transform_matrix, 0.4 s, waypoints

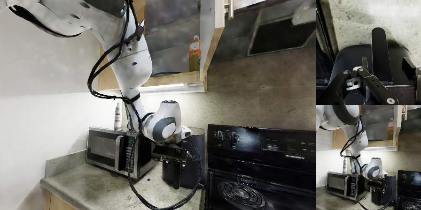R 654 -132 138, 41 0 -91, 2 100 1, 61. Camera 74 -257 399, 92 37 8, 37 -93 3
matrix: -0.911 0.023 0.413 0.654 0.023 1.000 -0.004 -0.132 -0.413 0.006 -0.911 0.138; gripper: 0.061

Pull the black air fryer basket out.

matrix: -0.899 0.040 0.437 0.684 0.036 0.999 -0.017 -0.136 -0.437 0.000 -0.899 0.120; gripper: 0.062
